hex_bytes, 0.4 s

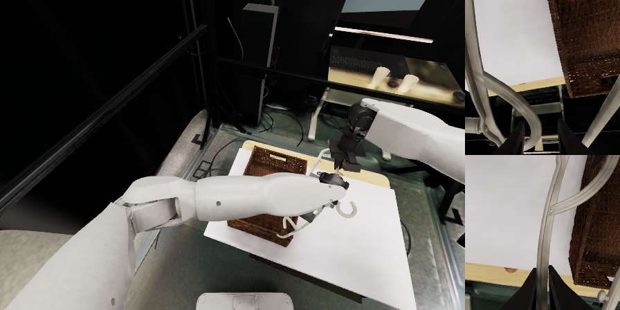R 378 572 380, 4 98 -19, -97 9 25, 11. L 295 602 300, 28 86 41, -81 -2 59, 31. Base. Camera 849, 0 80 60, 100 0 0

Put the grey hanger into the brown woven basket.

800800800800800800FFF8247EE86F7FD807806A92800800800
